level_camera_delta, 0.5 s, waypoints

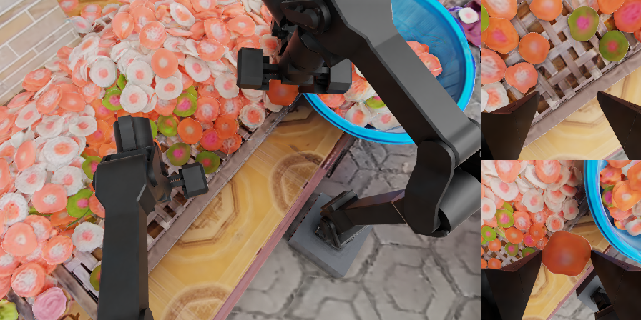R 79 459 348, -10 95 28, 99 10 0, 61. L -160 606 187, -4 97 22, 96 -2 26, 74. Camera 696, 0 92 40, 100 0 0

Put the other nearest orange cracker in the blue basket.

R650501604500533493497 L571528605509505502501
